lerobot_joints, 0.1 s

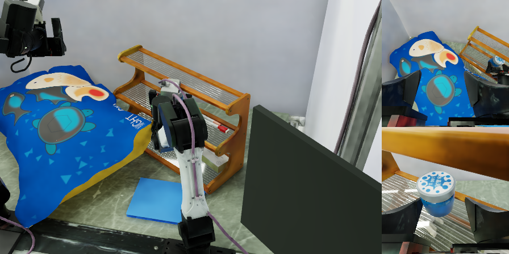R joints 30 109 50 62 31 -2, 480 -129 184, 100 -2 6, -2 -100 0, 88. L joints -41 76 110 -59 -44 -21, 296 199 456, 95 10 -30, 13 -99 5, 88. Camera -710 -437 1030, 77 17 -61, 21 -98 0
{"right_j1.pos": 29.9, "right_j2.pos": 108.6, "right_j3.pos": 50.1, "right_j4.pos": 61.7, "right_j5.pos": 31.0, "right_j6.pos": -1.9, "right_grip.pos": 100, "left_j1.pos": -41.3, "left_j2.pos": 75.7, "left_j3.pos": 110.0, "left_j4.pos": -59.4, "left_j5.pos": -44.2, "left_j6.pos": -20.6, "left_grip.pos": 100}

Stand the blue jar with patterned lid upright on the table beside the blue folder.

{"right_j1.pos": 29.1, "right_j2.pos": 109.1, "right_j3.pos": 51.0, "right_j4.pos": 59.1, "right_j5.pos": 32.3, "right_j6.pos": -1.3, "right_grip.pos": 100, "left_j1.pos": -41.3, "left_j2.pos": 75.7, "left_j3.pos": 110.0, "left_j4.pos": -59.4, "left_j5.pos": -44.2, "left_j6.pos": -20.6, "left_grip.pos": 100}
